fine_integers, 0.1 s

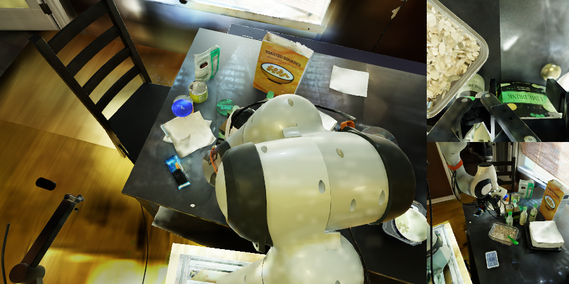R 432 98 127, 17 1 -99, 22 97 5, 60. Camera 8 126 1035, 46 6 -89, 12 -99 0
43233,9830,12727,3321,29533,478,6029

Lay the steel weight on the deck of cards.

48583,15282,9331,4163,29498,-235,5976
